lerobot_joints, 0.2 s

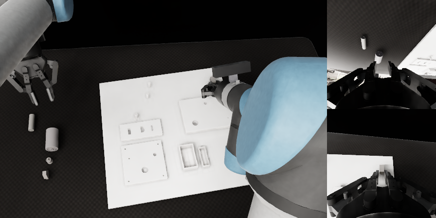R joints -191 -52 122 -203 -74 -16, 654 -168 32, 69 15 -71, 21 -98 0, 16. L joints -182 -50 71 -74 -102 -16, 577 309 104, -60 -19 -78, 32 -95 -1, 31. Camera 153 -8 760, 50 0 -87, -1 -100 0
{"right_j1.pos": -190.8, "right_j2.pos": -52.0, "right_j3.pos": 122.4, "right_j4.pos": -203.0, "right_j5.pos": -74.1, "right_j6.pos": -16.5, "right_grip.pos": 19, "left_j1.pos": -182.3, "left_j2.pos": -49.8, "left_j3.pos": 70.8, "left_j4.pos": -73.8, "left_j5.pos": -102.4, "left_j6.pos": -16.4, "left_grip.pos": 36}

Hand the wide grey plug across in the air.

{"right_j1.pos": -190.8, "right_j2.pos": -52.0, "right_j3.pos": 122.4, "right_j4.pos": -203.0, "right_j5.pos": -74.1, "right_j6.pos": -16.4, "right_grip.pos": 1, "left_j1.pos": -182.3, "left_j2.pos": -49.8, "left_j3.pos": 70.8, "left_j4.pos": -73.8, "left_j5.pos": -102.4, "left_j6.pos": -16.4, "left_grip.pos": 36}
